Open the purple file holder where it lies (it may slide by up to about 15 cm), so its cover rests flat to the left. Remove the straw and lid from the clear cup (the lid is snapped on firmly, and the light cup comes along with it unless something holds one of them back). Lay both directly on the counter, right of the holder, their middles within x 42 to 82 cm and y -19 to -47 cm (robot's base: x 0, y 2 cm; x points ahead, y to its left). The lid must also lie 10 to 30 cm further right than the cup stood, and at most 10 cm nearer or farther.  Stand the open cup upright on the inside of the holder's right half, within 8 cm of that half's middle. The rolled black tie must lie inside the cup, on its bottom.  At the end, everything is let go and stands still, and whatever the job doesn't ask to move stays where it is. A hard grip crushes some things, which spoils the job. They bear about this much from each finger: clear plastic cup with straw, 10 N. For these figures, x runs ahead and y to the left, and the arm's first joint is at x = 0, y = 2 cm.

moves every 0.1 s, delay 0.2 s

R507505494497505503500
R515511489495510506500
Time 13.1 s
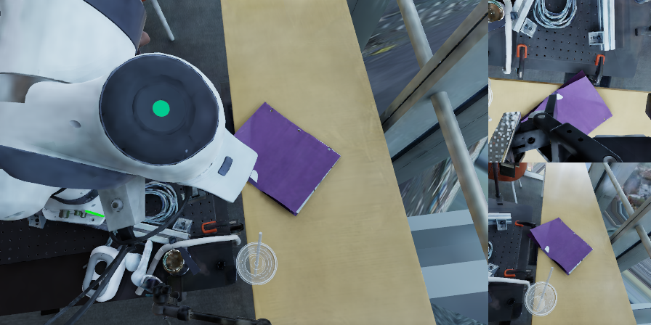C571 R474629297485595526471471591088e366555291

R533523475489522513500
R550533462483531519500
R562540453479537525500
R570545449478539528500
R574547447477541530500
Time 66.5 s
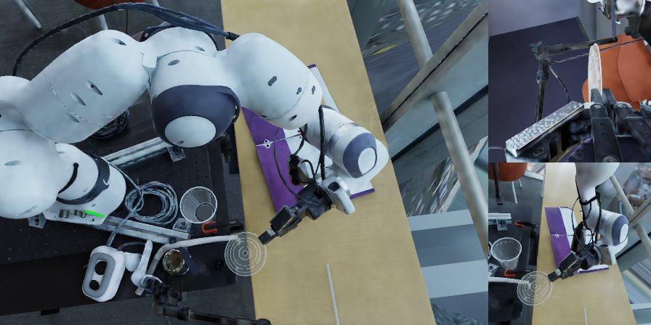C571 R512693261425514435521598497006e477604317

R529533432520474497493
R528532432520474497493
R523532440518477497493
R517532449516480498493
R508532468511488499493
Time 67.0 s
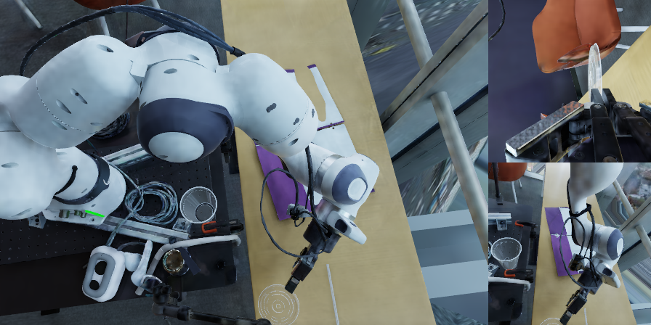C571 R528706235455534418519594528006e477599310

R502533483506494499493
R499527494503498500493
R500524498
R500518498
R500513496
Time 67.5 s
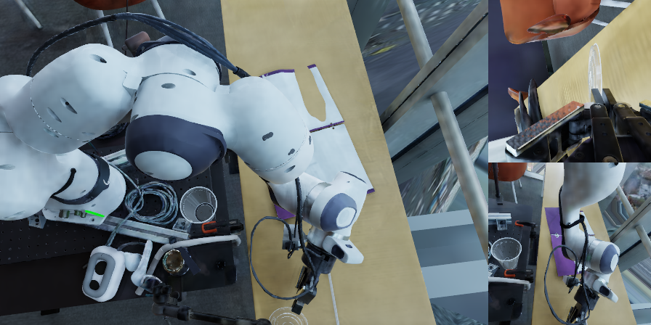C571 R531715227465543417516590540006e477597305

R501509496498502499538
R502507495498502499538
R502507495498502499537
R502507495498502499528
R501506496498502499520
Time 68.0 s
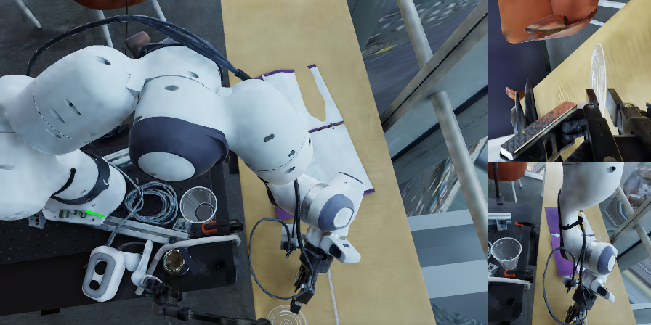C571 R530717228465543417515590540025e477599305

R500505496498502499511
R499503497
R499500498
R499498500
R499497501
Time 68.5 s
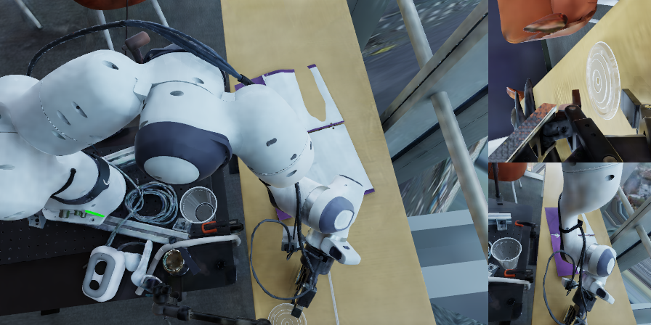C571 R531719226465542417516591539045e478601304

R499498502
R498499503
R498499502
R498499502
R498499501
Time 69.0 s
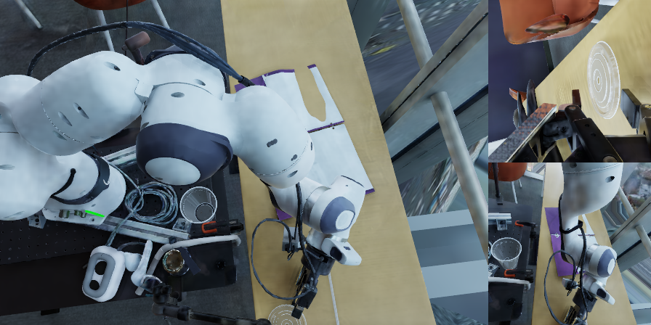C571 R531719226464542416516591538045e478601304

R499499501
R498499501
R498499501
R498499501
R498499501
R499499501
R498499501
R499499501
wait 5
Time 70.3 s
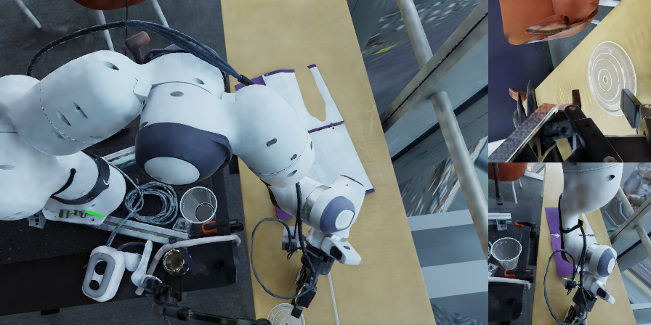C571 R531718226464542417516591538045e478601304

hold
R502501504
R504501509
R509499519
R514496526
R516474535
R516453539
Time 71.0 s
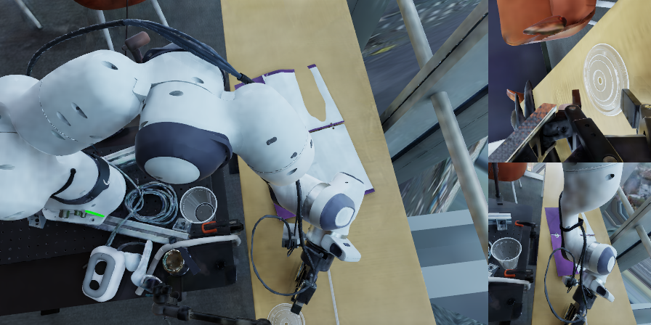C571 R531719230464543417517590540045e477599306

R500453548505496511540
R483461555511492522540
R462478562516489532540
R449490566518487538532
R443497568519486540523
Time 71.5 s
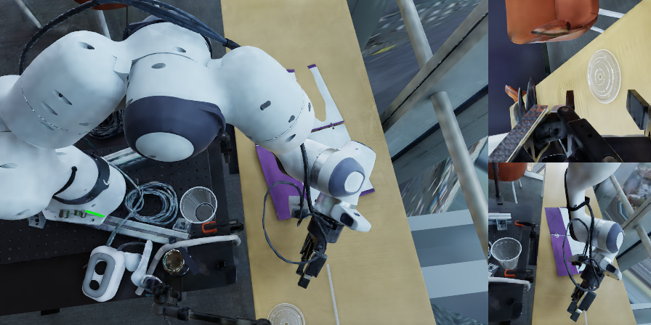C571 R529706252461543419496588548069e473591312

R441499568520486541514
R442498567520485541505
R444497565520485541500
R445496564521486541500
R446496564521486541500
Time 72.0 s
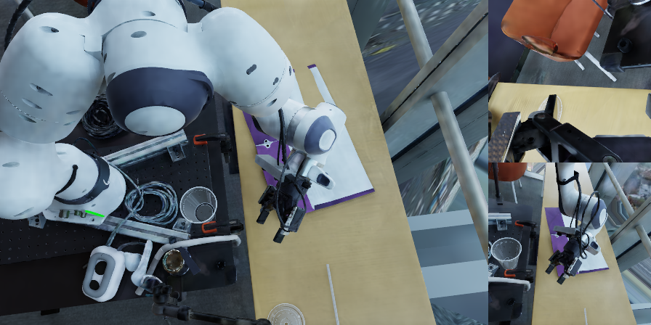C571 R508707276454539421451563560088e468585317

R448497564520486540500
R449498563520486540500
R460499550516488532500
R470499538512491525500
R485500519507495516500
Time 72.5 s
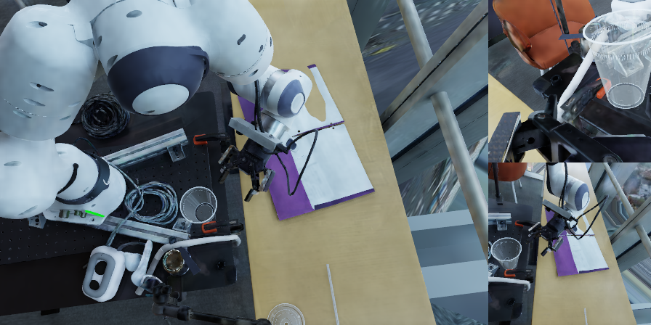C571 R486706302449533421420515558088e465583323

R495501506504498509500
R501503499502500505500
R502503497501501503500
R503503497
R503504498
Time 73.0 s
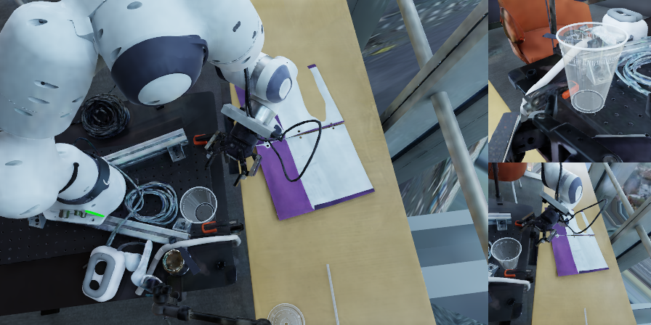C571 R482705307449531420416501554088e464583325

R503504498
R503504500
R503504501
R503503502
R502502502
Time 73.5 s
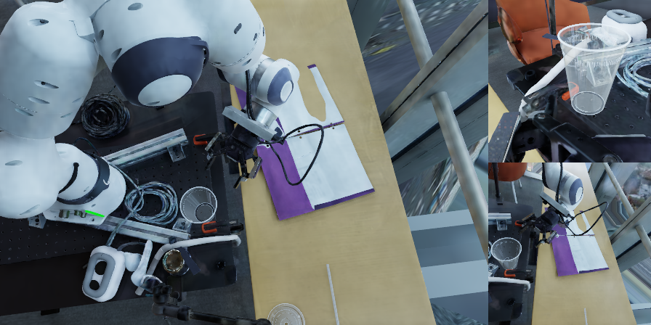C571 R482705306447531421417500555088e465583325

hold
hold
hold
hold
hold
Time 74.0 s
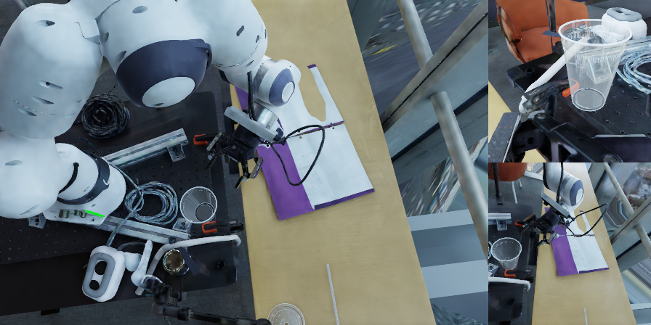C571 R482706306447531421417500555088e465584326

hold
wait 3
R496503494
R492507489
R483515477
R475523466
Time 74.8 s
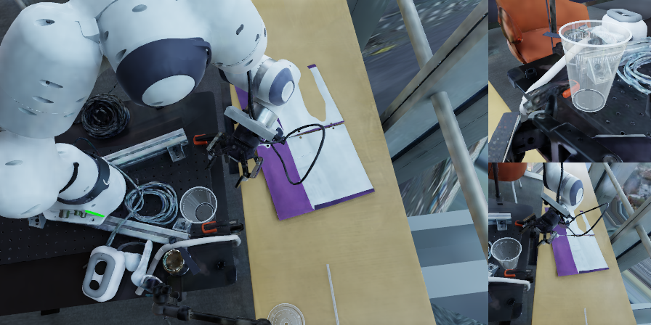C571 R482706306447530420417500555088e465584326

R472524462
R473520461
R476514463501498497500
R478510465501498496500
R482506472502498496500
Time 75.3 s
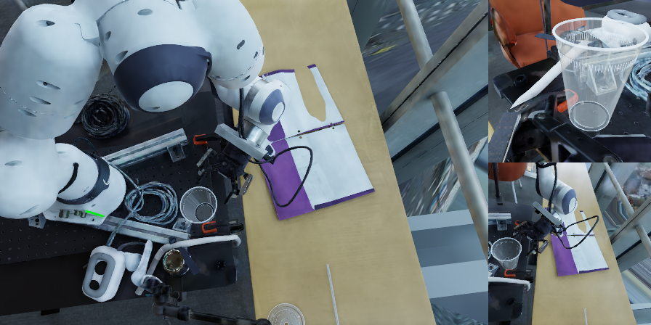C571 R473712294445527421418498557088e466584323

R486502478502498496500
R492500486502498495500
R496500492502497495500
R499500495502497495500
R500501496501497495500
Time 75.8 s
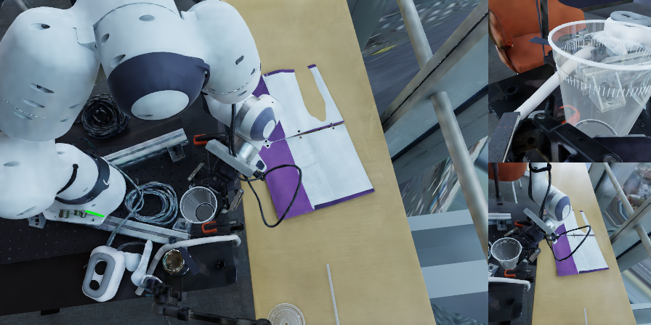C571 R469713287445527421418497557088e466583321

R500501497501498495500
R500502497501498496500
R499501497501498497500
R499500498
hold
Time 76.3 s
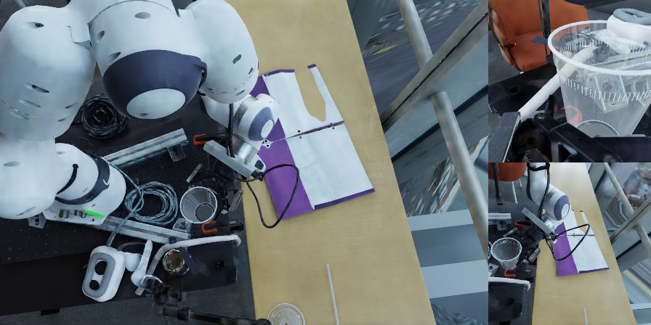C571 R469713286447529420417499555088e465582320

hold
hold
hold
hold
hold
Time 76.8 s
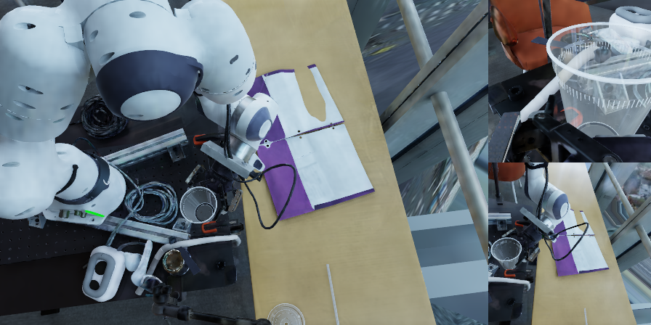C571 R469713286448531420416500555088e465580319

R501501500500500500492
R501501500500500500492
R501501500500500500494
hold
hold
hold
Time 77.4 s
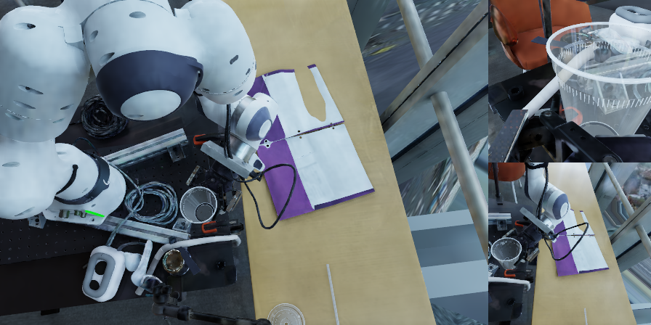C571 R469713286448531420416500555080e464580319

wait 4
R500498500
R500496500
R500491500
R500485500
R500479500
R499474500
R497464500
R495456500
R494458501
R493462501501501503500
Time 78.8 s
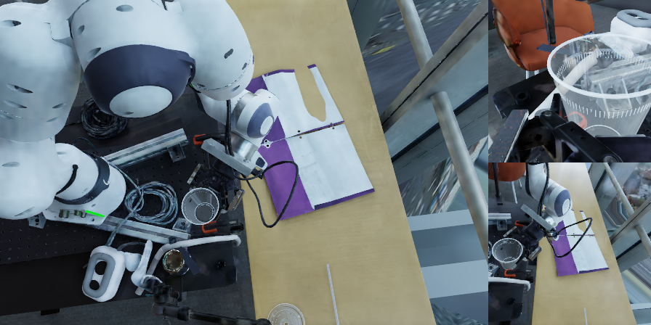C571 R471707285449531420416502554080e462576318

R491472502501501503500
R490481502501501503500
R490487503501502504500
R490490503501502504500
R491491503501502504500
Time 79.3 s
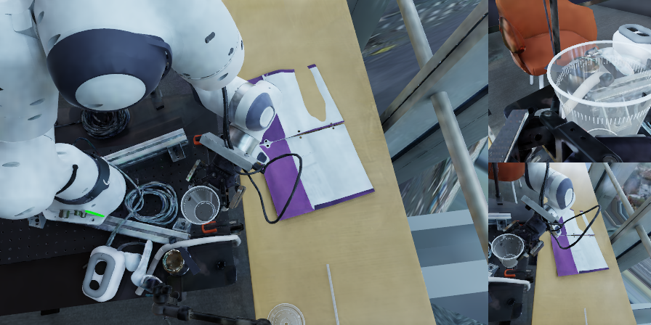C571 R471700285450531419416503554080e457571317

R491491503501502504500
R493492503501501503500
R496494502
R498496502
R499498501
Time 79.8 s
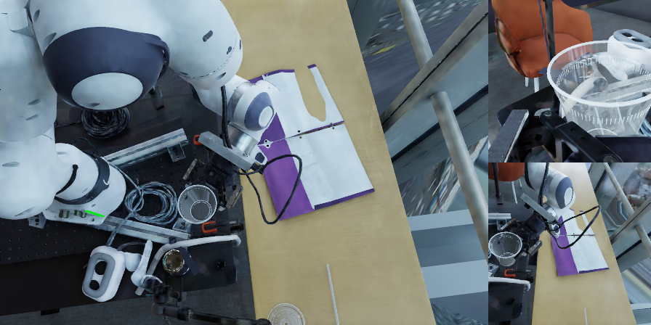C571 R469698286448530420416500555080e456570317

hold
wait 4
R506493503
R511484506
R533482515500494500500
R554482522500487499500
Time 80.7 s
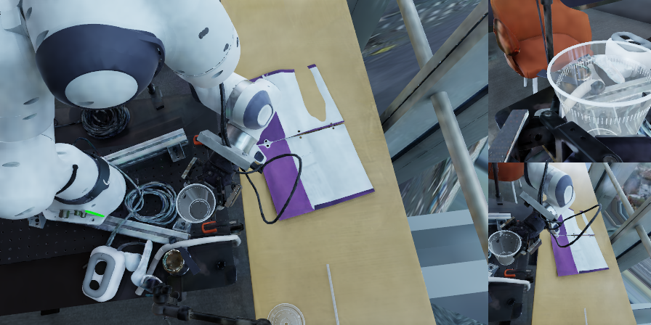C571 R469696286448530420416500555080e455569318

R574490528500480499500
R585497529499475500500
R590504529498472501500
R592510528497472501500
R593513527497472501500
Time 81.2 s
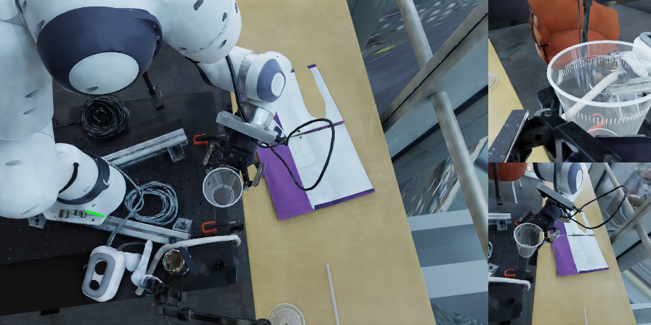C571 R491690296468533411406500534080e454570322

R593514527497473501500
R594515528497473501500
R595516529498472501500
R594518529499472501500
R592519528499472500500
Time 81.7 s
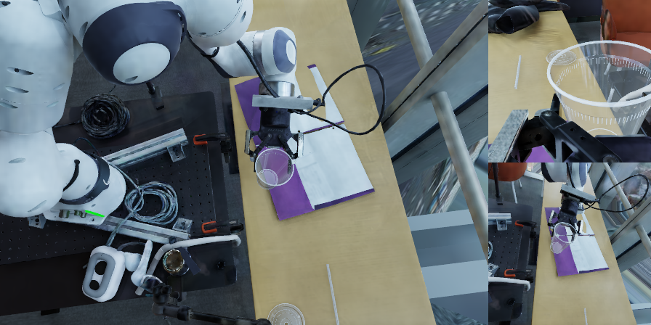C571 R523691308501531405400500499080e458578329

R575526522499478500500
R558533516499484500500
R537543509499491500500
R525549505499494500500
R518545502499496500500
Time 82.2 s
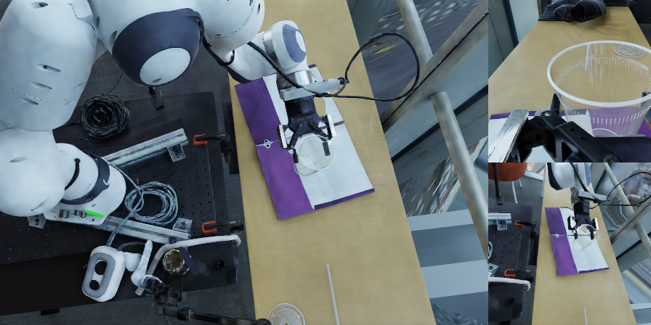C571 R546698317524532408403500474080e463586334

R515539501499497499500
R513532503499497498500
R512528505500498498500
R511524506500498497500
R510521506500498497500
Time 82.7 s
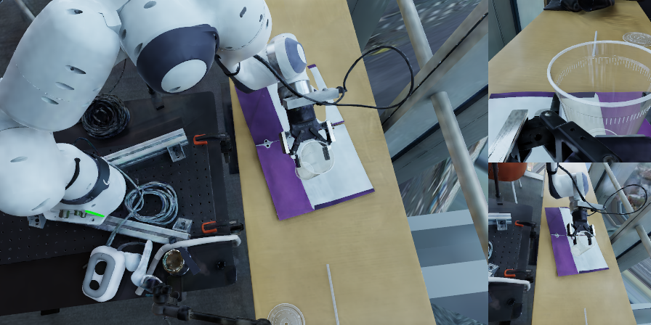C571 R547707318525531408404497473080e466593336

R509518504500498497500
R508515502500498497500
R508513500500499497508
R508512499500499497508
R508512499500499497507
